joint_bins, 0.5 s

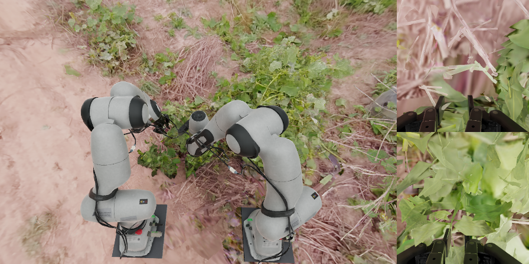R joints 32 37 5 -123 -7 163 -10, 446 48 69, 4 5 -100, 79 -62 0, 23. L joints 4 39 -6 -118 -34 151 -32, 554 235 63, -3 -33 -94, 88 -45 13, 37. Camera -151 31 1277, 50 0 -87, 3 -100 2

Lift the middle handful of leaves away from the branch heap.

125 123 131 125 128 132 124 64 127 127 126 125 127 130 127 106
